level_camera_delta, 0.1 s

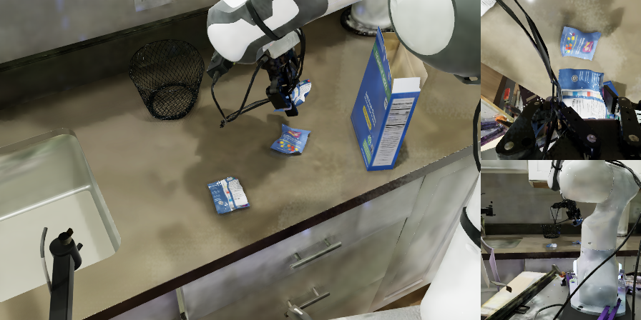R 108 677 773, 37 93 0, 23 -9 97, 59. Camera 824, 0 74 67, 100 0 0

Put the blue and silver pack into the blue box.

R552433498497496475460
